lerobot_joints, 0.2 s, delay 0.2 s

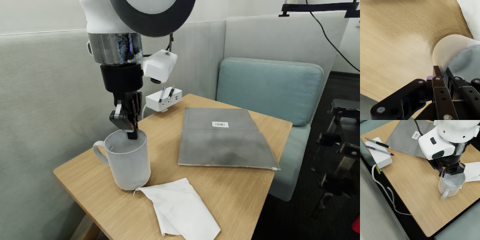R joints 16 44 6 -96 -10 142 2, 620 258 110, -1 0 -100, -43 90 0, 8. Camera 350 491 353, 44 -73 -52, -86 -51 0
{"j1.pos": 16.2, "j2.pos": 43.9, "j3.pos": 6.4, "j4.pos": -95.8, "j5.pos": -9.6, "j6.pos": 141.5, "j7.pos": 1.8, "grip.pos": 9}

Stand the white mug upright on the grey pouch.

{"j1.pos": 15.9, "j2.pos": 40.9, "j3.pos": 6.7, "j4.pos": -97.1, "j5.pos": -9.1, "j6.pos": 140.1, "j7.pos": 2.5, "grip.pos": 0}
